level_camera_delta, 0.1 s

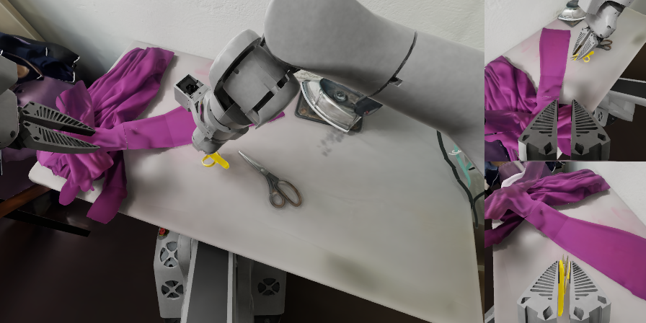R -94 476 261, -32 91 26, 62 -1 78, 26. L -320 383 212, 38 91 18, 44 0 -90, 35. Base. Camera 552, 2 92 39, 100 -2 0

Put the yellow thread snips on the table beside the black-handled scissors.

R490523499499500500474 L500500500500500500501 B500500500
